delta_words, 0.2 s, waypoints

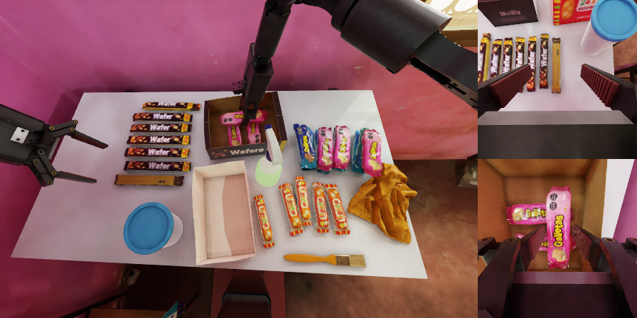R -13 523 376, -22 98 1, -8 -3 100, 52. L -367 427 177, 47 88 -1, -3 0 -100, 83. Camera 582, -5 92 39, 100 5 0

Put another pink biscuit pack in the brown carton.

R up 7 tipaway 0 open 2 L right 0 tipaway 0 open 2
